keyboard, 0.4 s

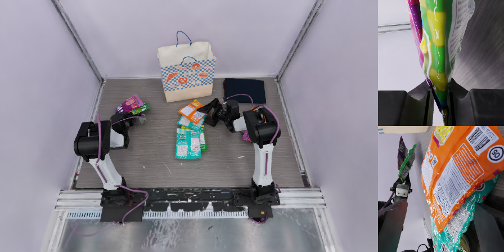R 56 921 603, -76 33 56, 32 94 -12, 84. L -401 905 602, -14 35 93, 16 93 -33, 13. Camera 972, -2 87 50, 100 2 0

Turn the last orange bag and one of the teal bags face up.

R> a12 w8 L> d1 f1 x13
